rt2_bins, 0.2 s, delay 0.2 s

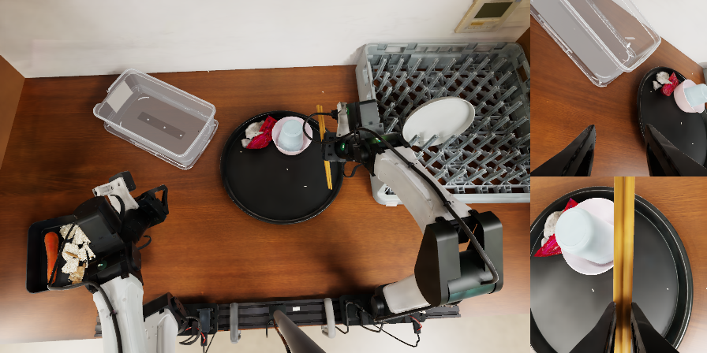R 400 -147 131, 45 29 -84, 4 -95 -30, 13. L 279 274 173, 80 -21 -56, 14 -84 52, 40. Camera 26 34 897, 36 -2 -93, -5 -100 0

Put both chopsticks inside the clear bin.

0 133 152 131 177 127 124 255 151 105 134 87 123 115 146
